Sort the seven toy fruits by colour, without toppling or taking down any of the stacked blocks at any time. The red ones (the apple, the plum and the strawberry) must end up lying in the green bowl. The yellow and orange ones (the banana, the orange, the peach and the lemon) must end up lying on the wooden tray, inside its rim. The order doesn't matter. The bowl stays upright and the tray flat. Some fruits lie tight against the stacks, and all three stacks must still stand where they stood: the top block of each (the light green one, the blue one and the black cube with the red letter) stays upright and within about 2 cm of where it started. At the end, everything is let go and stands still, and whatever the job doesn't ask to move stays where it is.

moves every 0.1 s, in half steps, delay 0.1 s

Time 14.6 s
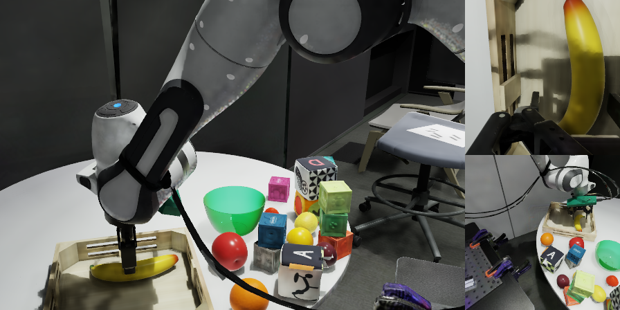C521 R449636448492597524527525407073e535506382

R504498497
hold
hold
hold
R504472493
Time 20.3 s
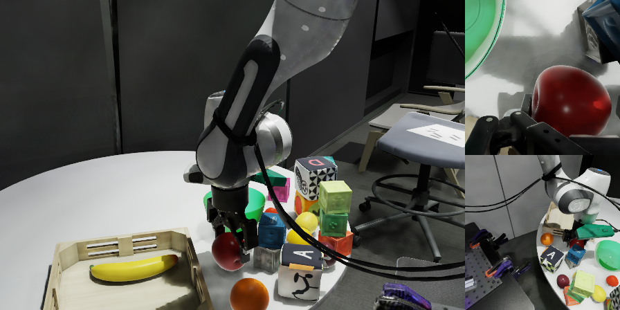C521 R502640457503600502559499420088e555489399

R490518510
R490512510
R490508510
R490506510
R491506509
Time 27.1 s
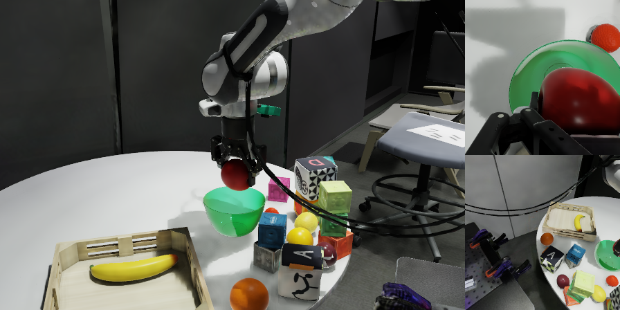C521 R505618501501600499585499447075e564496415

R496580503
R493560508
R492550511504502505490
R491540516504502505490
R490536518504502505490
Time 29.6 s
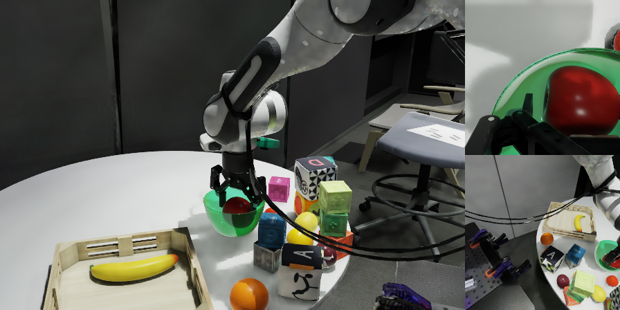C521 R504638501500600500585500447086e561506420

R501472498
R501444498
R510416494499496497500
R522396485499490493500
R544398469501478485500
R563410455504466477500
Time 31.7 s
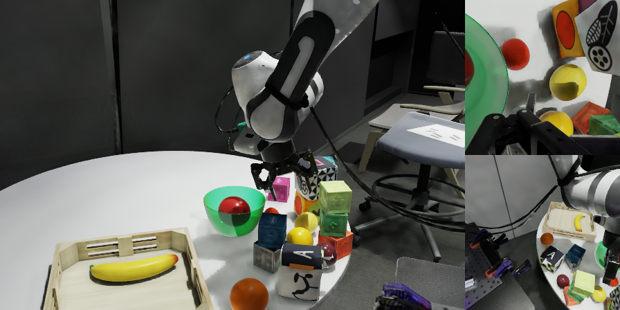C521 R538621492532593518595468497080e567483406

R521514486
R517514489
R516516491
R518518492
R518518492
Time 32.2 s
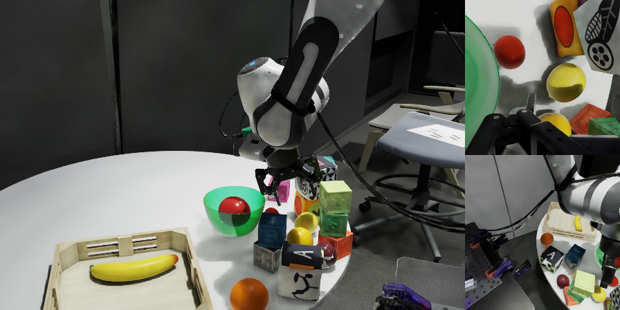C521 R540624492532593518595468498080e567484406

R517512493
R514506492
R512502491
R511500492
R511498492
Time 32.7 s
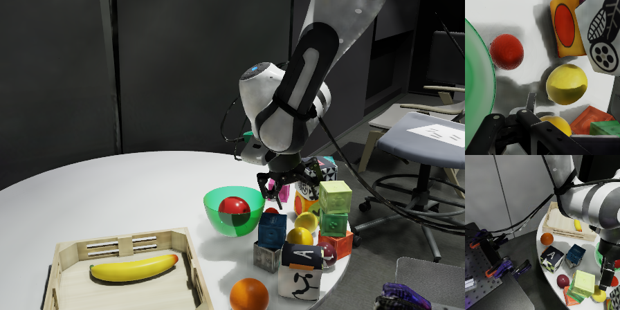C521 R541626492532593518595468498080e566485407

R511498492
R509498491
R508496490
R504494493
R503492495
R500490496
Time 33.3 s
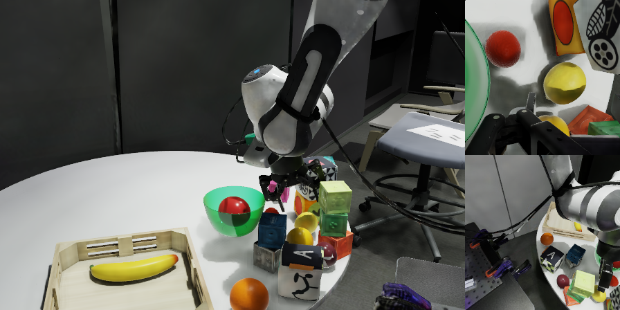C521 R542627491532593519595468499080e567485407

R501492498
R501494498
hold
hold
hold
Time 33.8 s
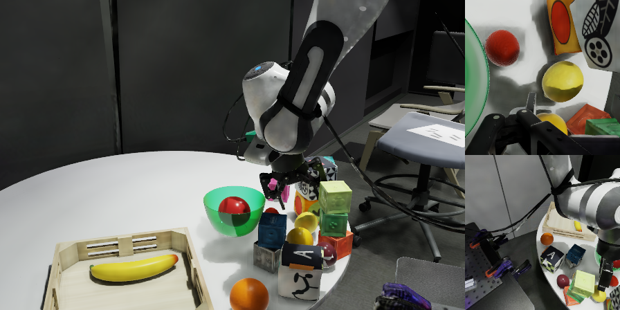C521 R542626491532593519595468499080e567484406

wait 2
R506530506
R513550509
R514558512
R515566518
R512564520
R508556523
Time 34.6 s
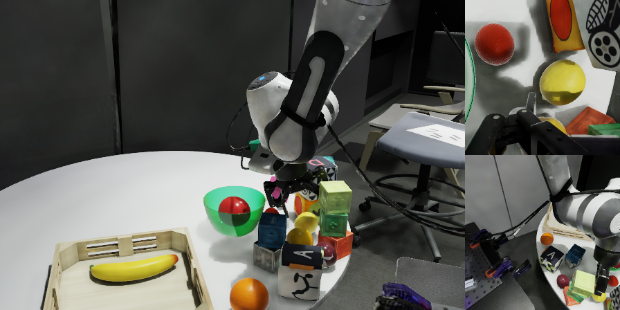C521 R545632490532593518595467500080e566486408

R505550523
R502542526
R500538525
R497536526
R496530523
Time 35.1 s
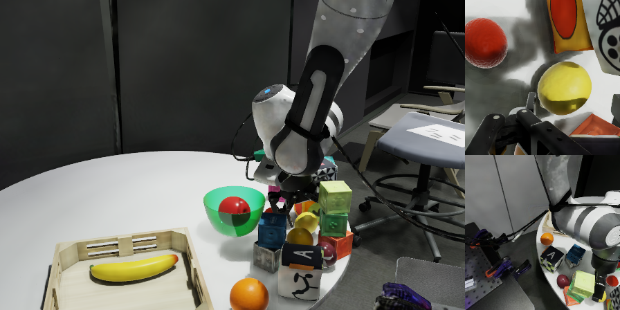C521 R548638491532593518595468500080e565490411

R496530523
R498530524
R496528523
R495524522
R493520521
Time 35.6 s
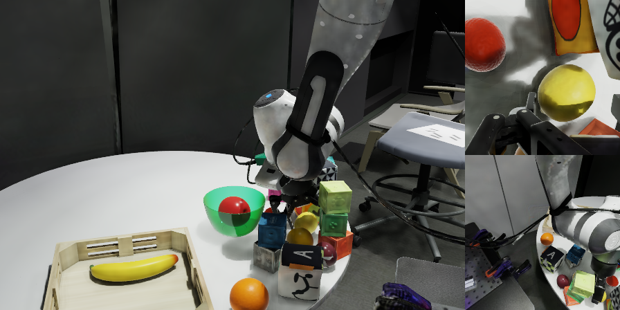C521 R548640492532593518595467500080e564492412

R493518521
R494518519
R496516516
R496514511
R497508505
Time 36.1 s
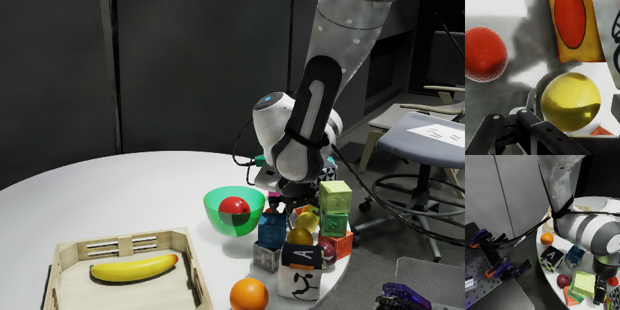C521 R548642494532593519595468499080e564494413

R497502501
R498498499498498499460
R499496497498498499460
R500496496498498499460
R500498496498500499460
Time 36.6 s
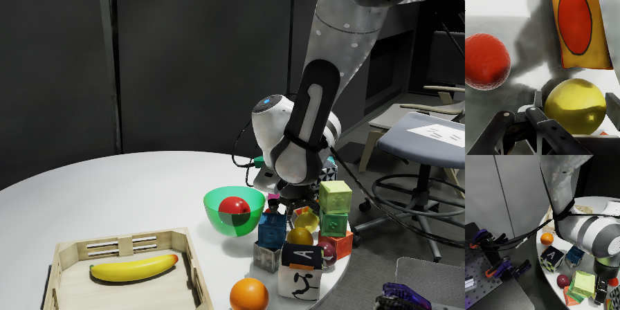C521 R547643495532593519595468499063e563495414

R500498496498500499460
R503500495498500499460
R503498495498500499460
R503498495498500499460
R503498495
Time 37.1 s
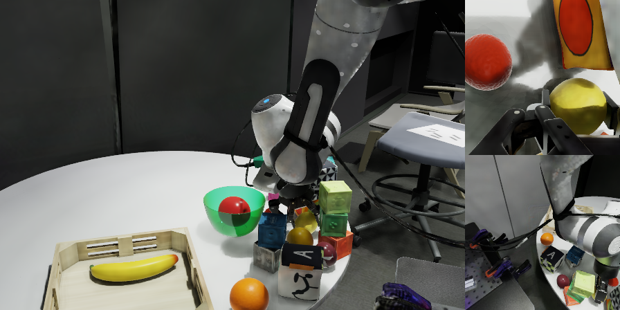C521 R547643495532593519595468499054e563495414

R503498495
R503498495
R503498495
R503498495
R502498496
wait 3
R494480494
R488460489
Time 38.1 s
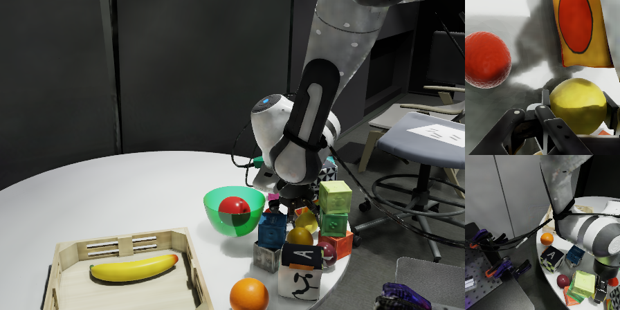C521 R547643494532593519594467499054e564494414

R482440488
R478426486
R475420484
R474420481
R466412479
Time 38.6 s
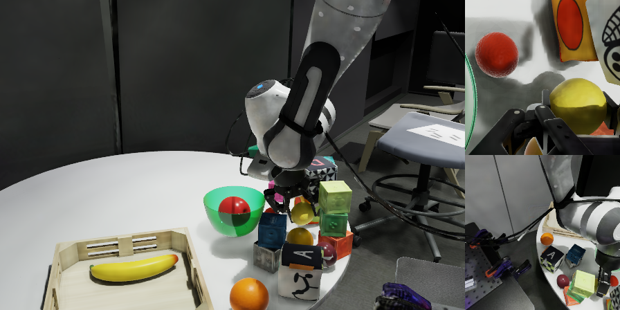C521 R544634493533593518594467500054e566489411

R459406475
R437392473498504504490
R423384470498506504490
R398388470495508504490
R381398476496510507490
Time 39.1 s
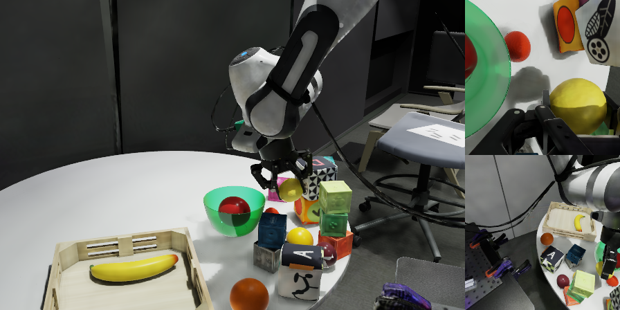C521 R535616489533593518594467499054e568481404

R376430476495514509490
R384460475497518510490
R396482477498520508490
R410504465501524510490
R417520452502528513490
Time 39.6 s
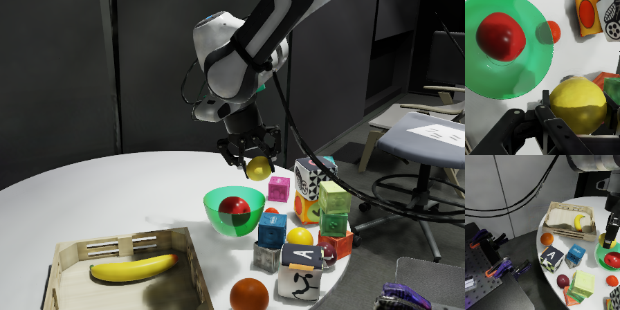C521 R516603483530594514595471494054e567478399

R423528440503532515490
R426536435503534515490
R430540432505534516490
R432546429504534518490
R445538450505526516490
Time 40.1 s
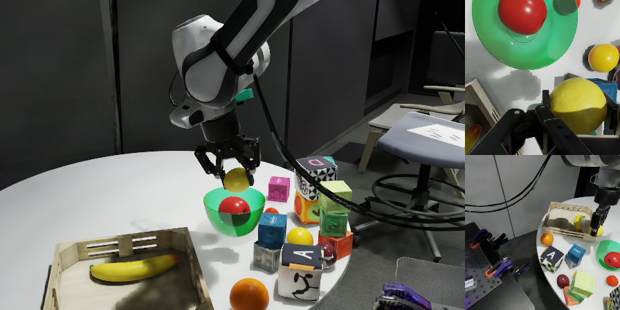C521 R505606471526596510595477479054e564479397

R444540451505526516490
R441542450504530518490
R432548440503532520490
R443542455503526515490
R443544451503528515490
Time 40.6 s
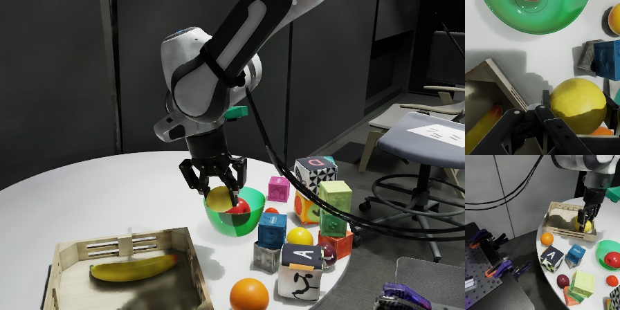C521 R496611459520598507593483466054e561480394

R440544447502530517490
R433548439502534517490
R446540452503528515490
R444542451503528515490
R442544448502530517490
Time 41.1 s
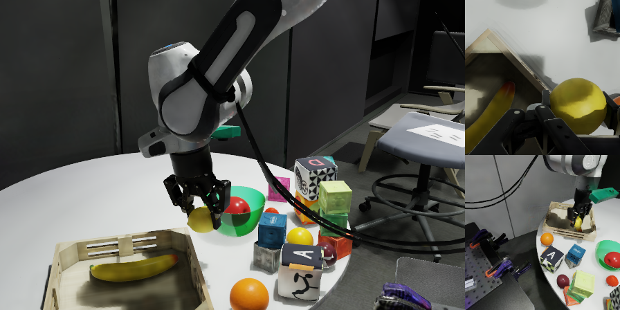C521 R488617449515599505588489454054e558481393

R438548439500534516490
R449540452501528514490
R445538450501528514490
R443538446500532516490
R438540439499536518490
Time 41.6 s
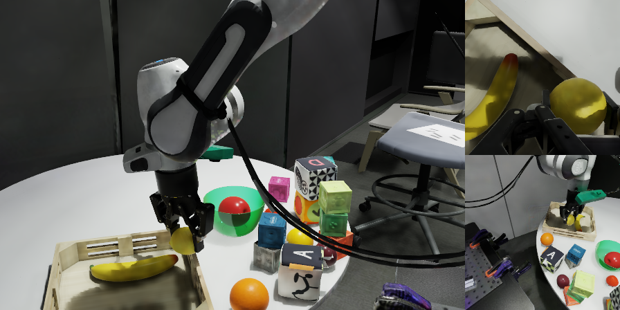C521 R480623438509600502582494443054e555483391

R439550437499536515490
R445556443499532515490
R454552459500528512490
R469556478501520510490
R476554494502516508490
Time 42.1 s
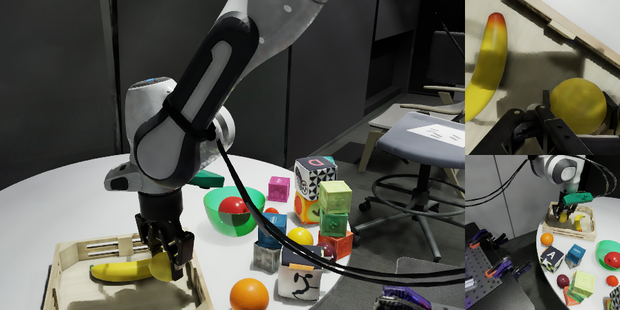C521 R473629426503600499573497431054e551486389

R480550503502514508490
R481546506503512506490
R480540507502510505490
R480536507502510505490
R477532508503510506490
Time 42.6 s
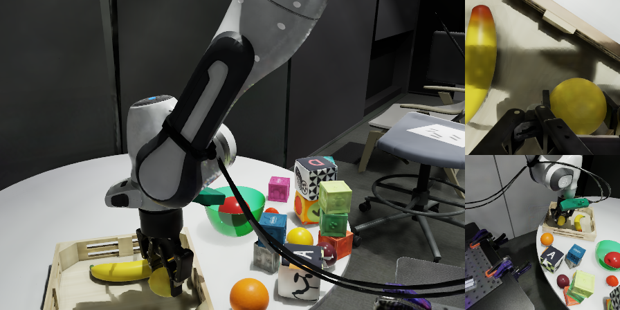C521 R473636424503600499571497430054e548489390

R476532510503510506490
R476532510503510506490
R475528512503510506490
R475524512504508505490
R475520512504508505524
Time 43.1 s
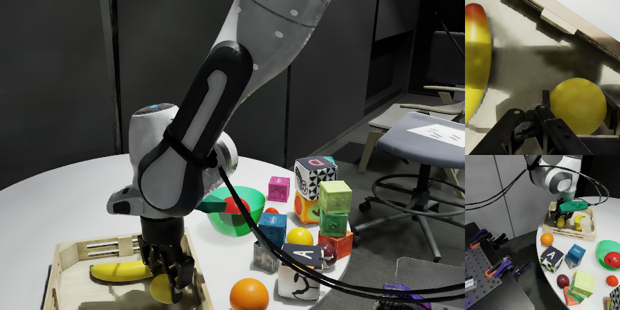C521 R473639424502600499571498429054e547491390

R475516512504508505524
R475514512504508505524
R475514512504508505518
R481514510503508504508
R489512508501506503500
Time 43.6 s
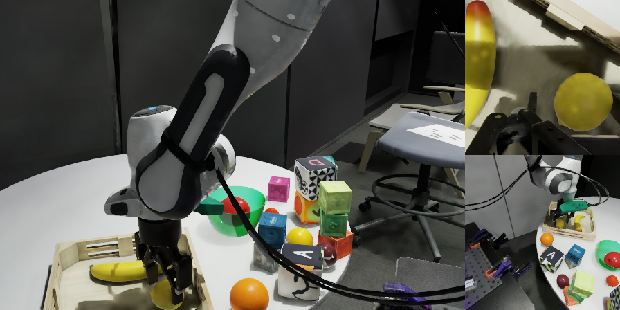C521 R471640425501600499569499428078e546492390

R494508506
R498502504
R501498503
R502496501
R503496499
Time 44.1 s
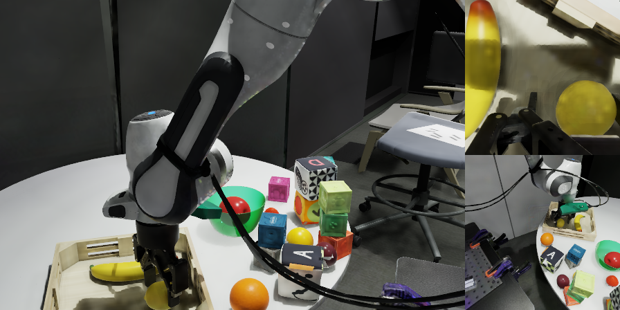C521 R470642426500600500568500426077e545494390

R504496497
R504498497
R504498497
R504498497
R504498497
R504498497
R504470497
R504444497
R514408496
R529382493
R568376485497500496506
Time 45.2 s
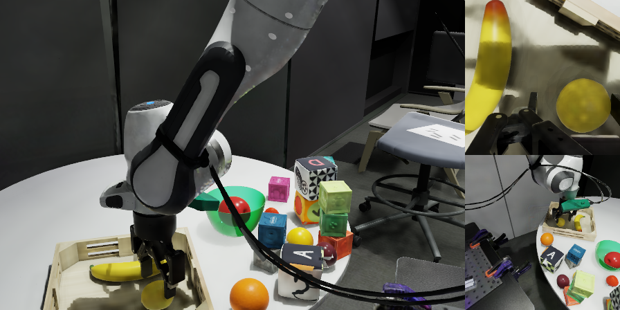C521 R468636427498600501568502426077e547491389

R602380480498502495506
R626408478498502495508
R635432478
R631450478497502496500
R625468479
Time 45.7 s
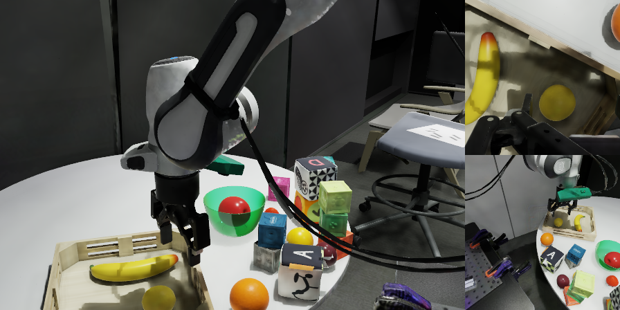C521 R481619425500600501566501424087e559476384

R620480481
R612488483499500502500
R602498485
R589502487
R574504490
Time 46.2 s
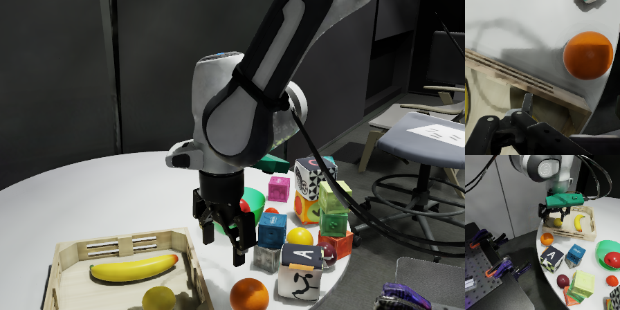C521 R500618422501600500563499423087e569469382

R554500493
R539504496
R526508498
R518512501
R515512501
